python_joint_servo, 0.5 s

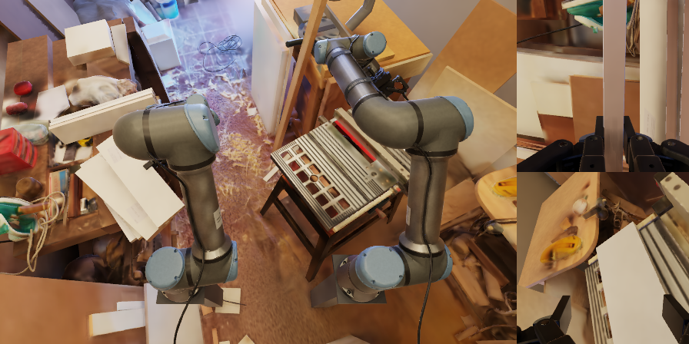R joints -81 -131 -60 -128 55 -158, 601 -502 191, -53 -66 -53, -26 73 -64, 80. L joints -81 -123 -99 -129 146 -83, 371 445 143, -67 73 -9, 6 -7 -100, 17. Camera -151 26 1063, 48 1 -88, 0 -100 -1
right.servo_j([-1.417, -2.292, -1.054, -2.234, 0.962, -2.756])
right.gripper.move(0.080)
left.servo_j([-1.421, -2.144, -1.734, -2.249, 2.543, -1.454])
left.gripper.move(0.017)

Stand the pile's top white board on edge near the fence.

right.servo_j([-1.669, -2.065, -1.122, -1.976, 1.347, -2.848])
right.gripper.move(0.087)
left.servo_j([-1.681, -1.957, -1.702, -2.009, 2.224, -1.178])
left.gripper.move(0.000)
